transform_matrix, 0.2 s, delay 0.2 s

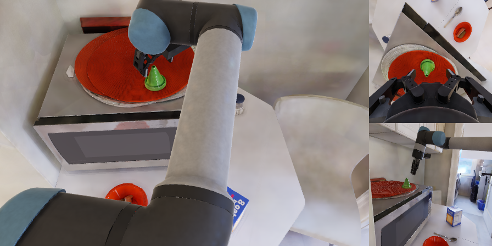R 702 175 422, 15 20 -97, -80 60 0, 85. Camera 129 -9 912, 61 11 -78, 18 -98 -1
matrix: -0.580 -0.801 0.151 0.702 -0.776 0.599 0.196 0.175 -0.248 -0.003 -0.969 0.422; gripper: 0.085

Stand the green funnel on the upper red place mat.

done
